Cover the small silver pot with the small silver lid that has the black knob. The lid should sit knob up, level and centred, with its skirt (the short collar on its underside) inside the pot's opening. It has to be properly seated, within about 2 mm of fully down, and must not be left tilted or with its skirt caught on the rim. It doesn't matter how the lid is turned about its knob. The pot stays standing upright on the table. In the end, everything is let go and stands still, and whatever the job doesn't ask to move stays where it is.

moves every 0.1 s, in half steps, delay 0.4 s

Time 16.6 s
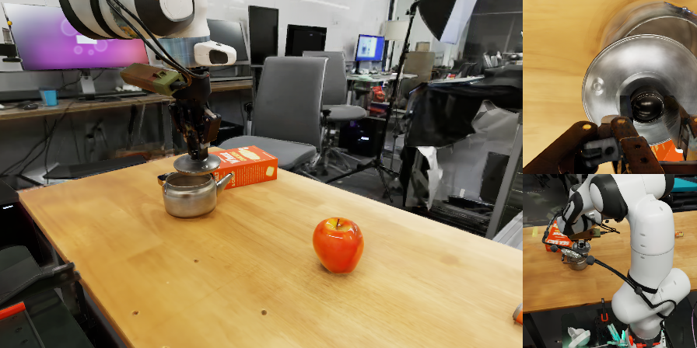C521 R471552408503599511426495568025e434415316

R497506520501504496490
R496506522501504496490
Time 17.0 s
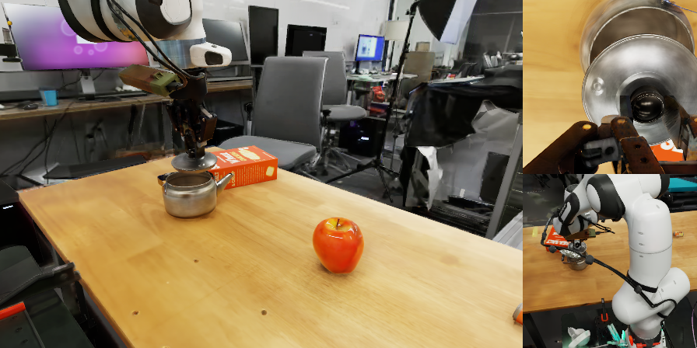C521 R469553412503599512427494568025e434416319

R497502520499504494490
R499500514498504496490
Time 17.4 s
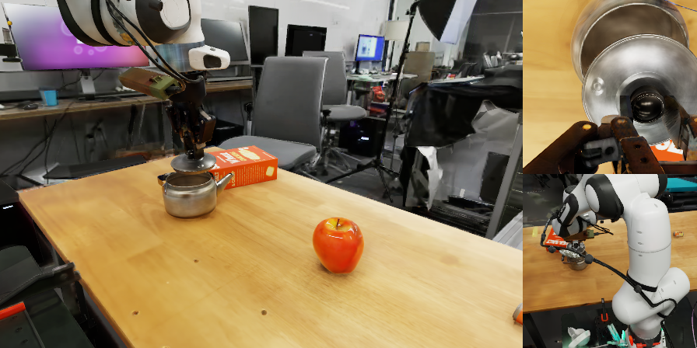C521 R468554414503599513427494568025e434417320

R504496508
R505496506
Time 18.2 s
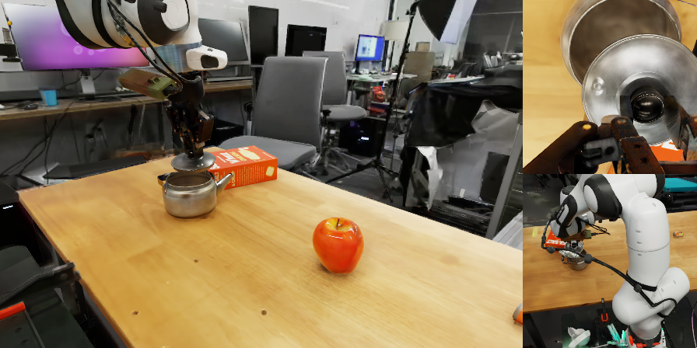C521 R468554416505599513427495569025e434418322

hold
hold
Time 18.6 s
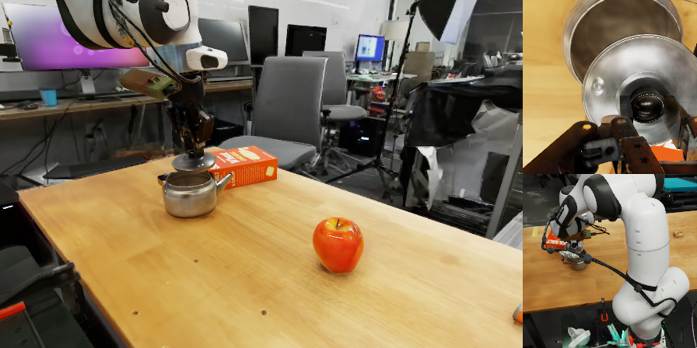C521 R468555416505599512428496569025e434418322

R496506492
R492512484501500498490
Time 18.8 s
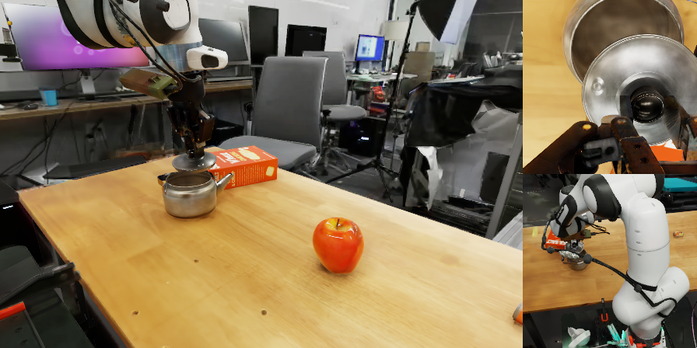C521 R468555416505599512428496569025e434418322

R490514480
R490516480
R492520487
R498524493
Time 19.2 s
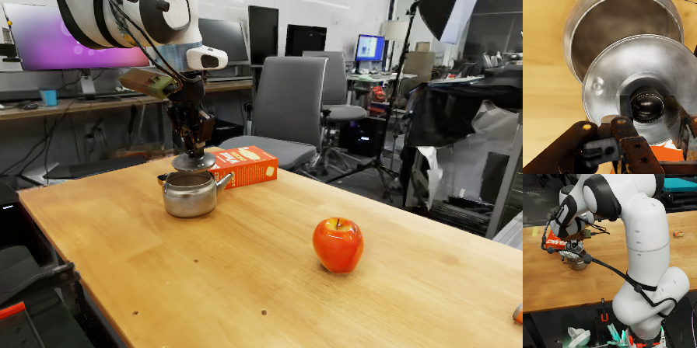C521 R468555416505599511428496569025e434418322

R500528497507500498490
R500530500507500498490
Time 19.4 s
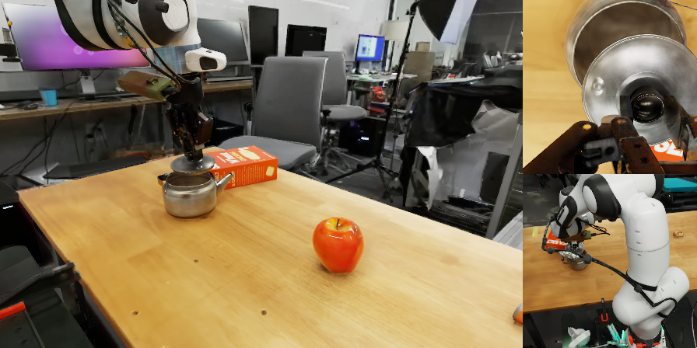C521 R467556415505599510428497569025e434418322

R500526500
R498520499
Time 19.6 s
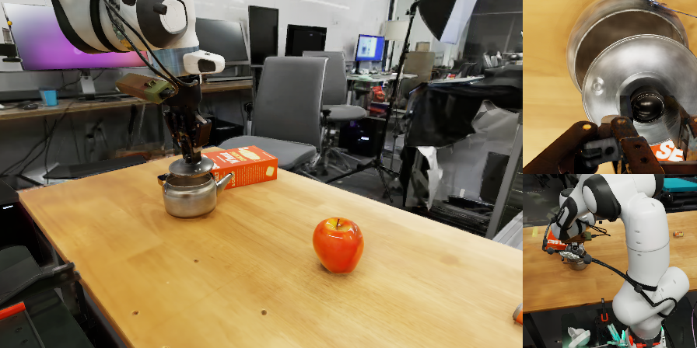C521 R467557414505599510428497569025e434418322

R497512498
R495510494
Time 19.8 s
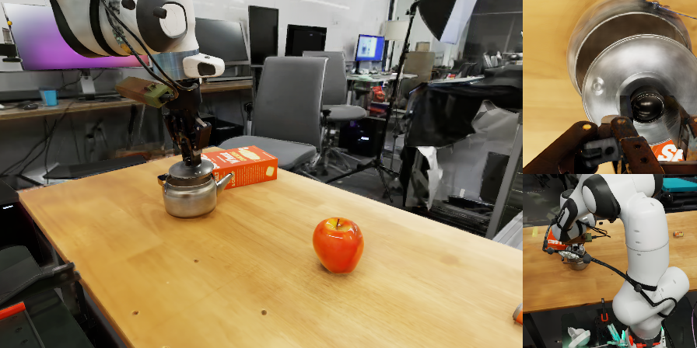C521 R467558413506599510428497569025e434419323

R493510490
R492510484
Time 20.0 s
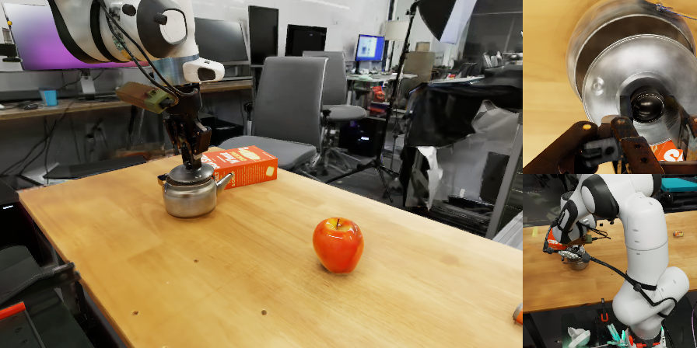C521 R467560413506599511428497569025e434419324

R490510480500500500490
R490510477
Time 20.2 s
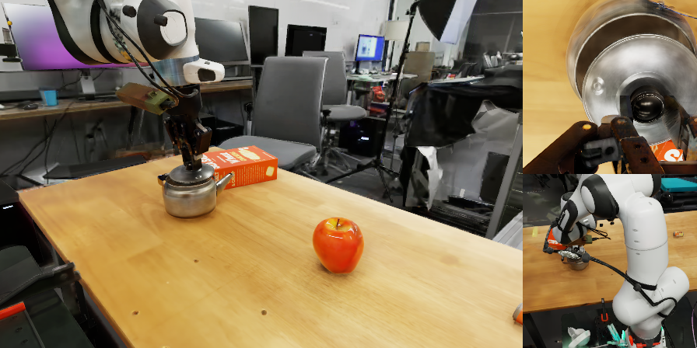C521 R467560413506599511428497569025e434419324

R488510476496500502490
R488512476492500504490
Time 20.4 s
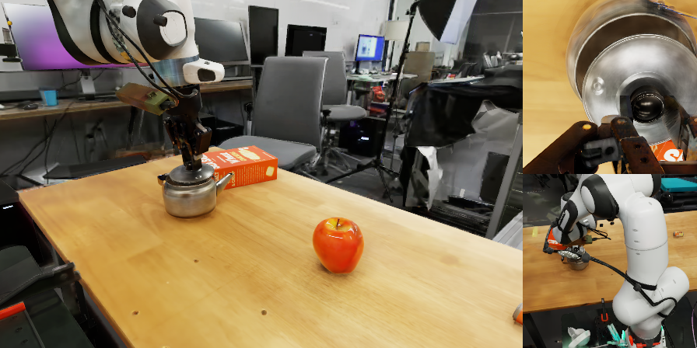C521 R467560414506599511428496569025e434419324

R488512476488500506490
R488514479484500508490
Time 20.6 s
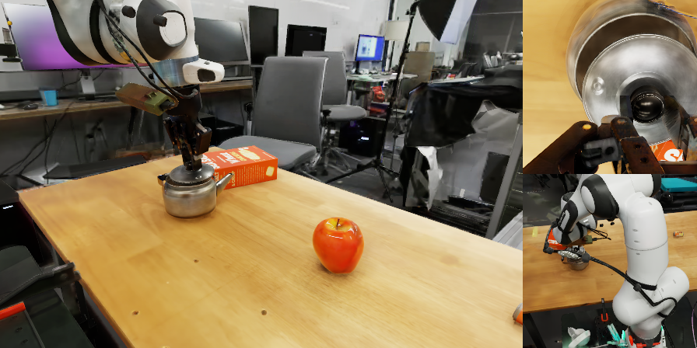C521 R467560413506599512428496569025e434419324

R490514483484500508490
R492514491486500509490
R493514500491500506490
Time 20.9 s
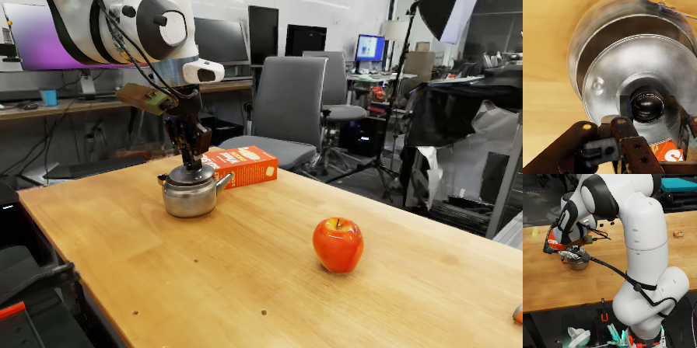C521 R467561413506599510428497569025e434419324

R494510505496500505490
R494508505
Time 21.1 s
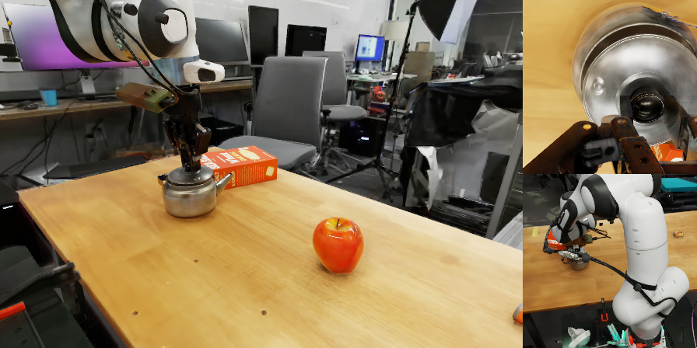C521 R467561411505600506428499569025e434419324

R492506504
R492504504
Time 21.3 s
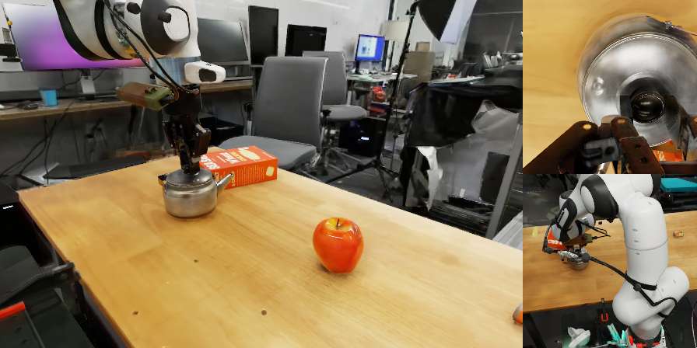C521 R466561410504600502428501569025e435420325

R492504504
R493504502
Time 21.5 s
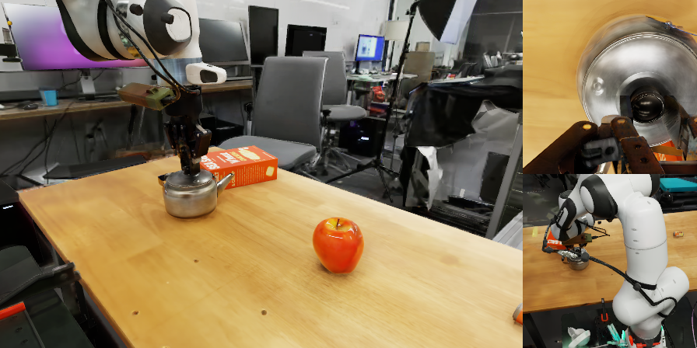C521 R467562410503600501428502569025e435420325

R496504502
hold
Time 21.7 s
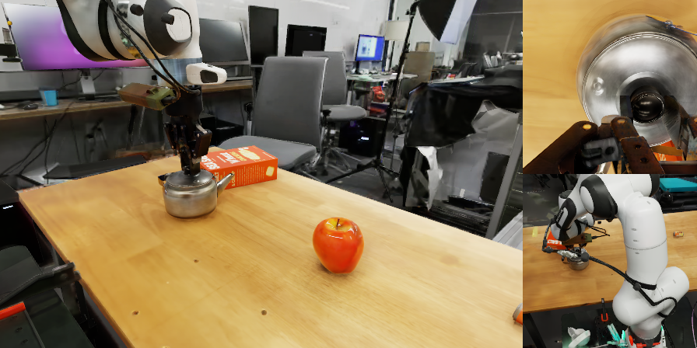C521 R467562410503600501428502569025e435420325

hold
hold
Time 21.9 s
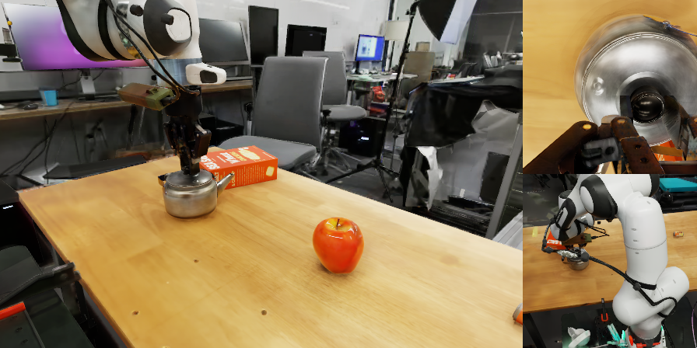C521 R466562411503600501428501570025e435420326

hold
hold
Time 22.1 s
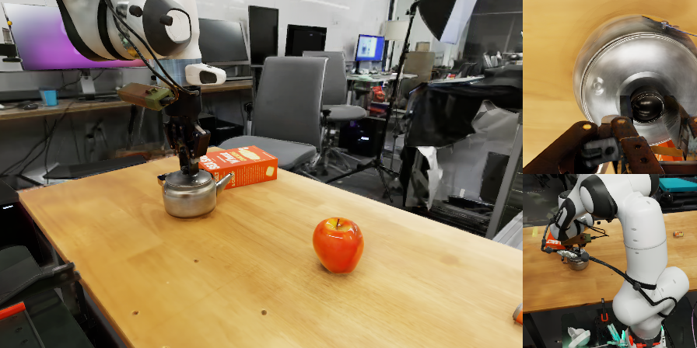C521 R466562411502600501429501570025e435420326

hold
hold
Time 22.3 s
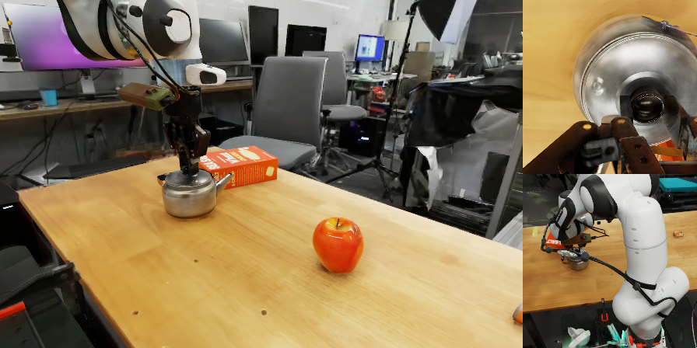C521 R466562411502600502428500570025e435420326

hold
hold
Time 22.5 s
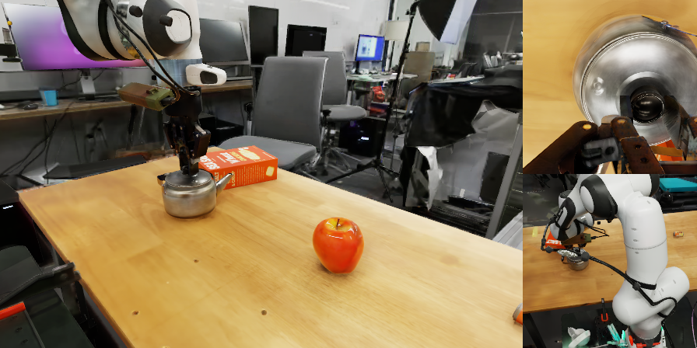C521 R466562411502600502428500569025e435420326

R501502498500500500517
R501502498500500500517
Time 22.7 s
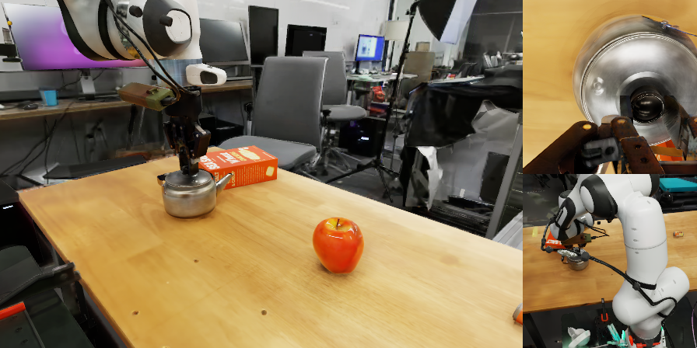C521 R466562411502600502428500569025e435420326

R501502498500500500517
R500500500500500500510
hold
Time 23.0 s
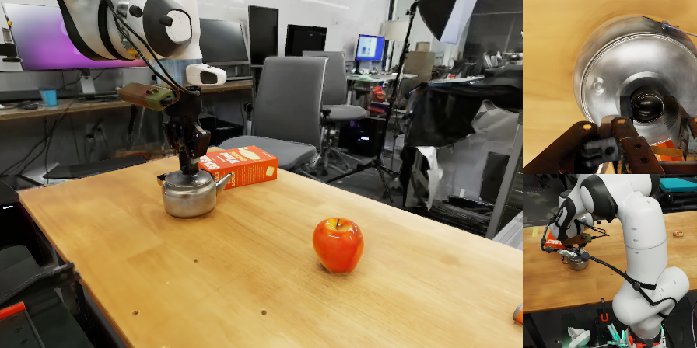C521 R466562411502600502428500569025e435421326

R499496502
R502496501
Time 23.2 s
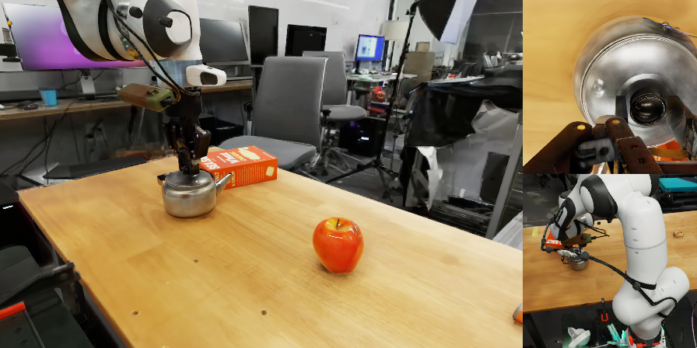C521 R466563410502600501428500569035e435421326

R502496501
R502496501
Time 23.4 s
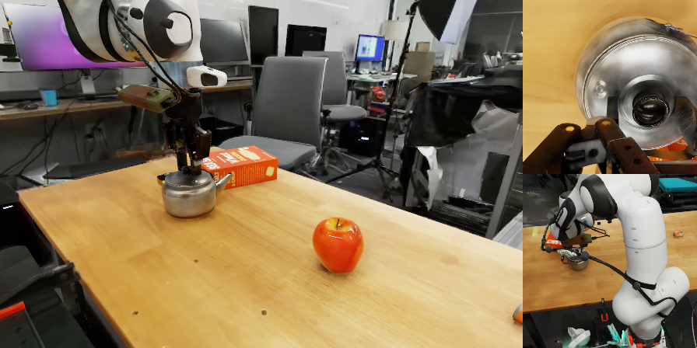C521 R466563410501600501428500569041e435421326

R502496501
R502496501
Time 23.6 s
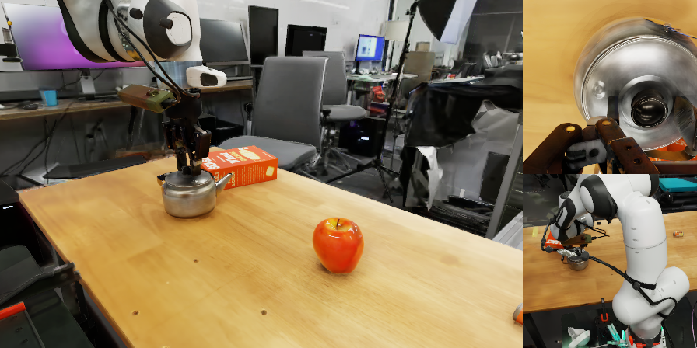C521 R466563410501600501428500569041e435421326

R502496501
R502470501500500500525
R502446501500500500525
R500408497500500500539
R498376493500500500530
R496372489500500500521
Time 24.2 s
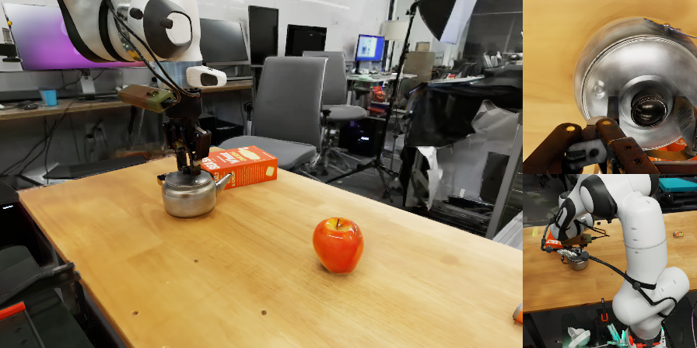C521 R466563411501600501428500569042e435421326

R494380485498500499512
R493420482
